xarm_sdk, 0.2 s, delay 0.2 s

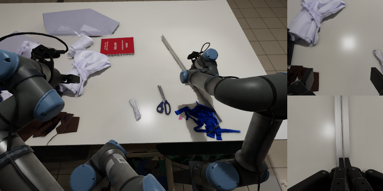R 698 -328 38, 31 10 -95, 36 -93 1, 4. L 376 364 415, 47 -2 -88, -1 -100 1, 88. Camera -4 41 949, 49 -1 -87, -3 -100 0
right.set_servo_cartesian([697.6, -327.6, 38.4, 179.2, -19.0, 21.2])
right.set_gripper_position(34)
left.set_servo_cartesian([376.3, 364.0, 414.9, 179.1, -27.8, -0.1])
left.set_gripper_position(850)

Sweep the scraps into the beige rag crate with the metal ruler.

right.set_servo_cartesian([684.0, -303.1, 38.8, 179.4, -19.4, 20.1])
right.set_gripper_position(0)
left.set_servo_cartesian([376.3, 364.0, 415.0, 179.1, -27.8, -0.1])
